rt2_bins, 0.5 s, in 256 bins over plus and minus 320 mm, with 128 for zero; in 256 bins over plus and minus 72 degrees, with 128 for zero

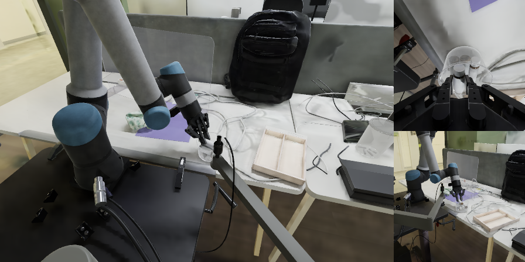R 232 -310 88, -16 -47 -87, 95 -32 -1, 21. Camera -342 -419 596, 76 19 -63, 24 -97 0

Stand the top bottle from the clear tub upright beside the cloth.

0 136 159 154 153 121 132 255
